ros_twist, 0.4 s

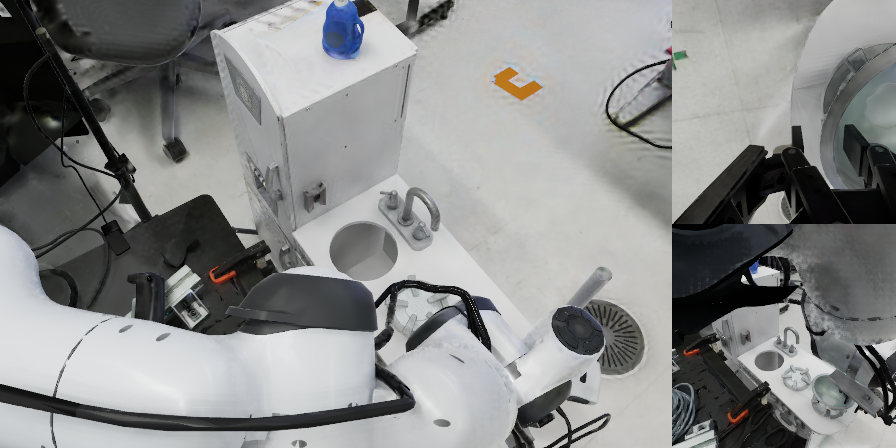R 614 -248 99, -1 0 -100, 5 100 0, 36. Camera 225 -308 1113, 27 45 -86, 86 -51 0

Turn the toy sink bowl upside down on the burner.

twist: {linear: {x: -0.001, y: 0.005, z: 0.026}, angular: {x: -0.15, y: 0.03, z: 0.02}}
gripper: {position: 0.036}
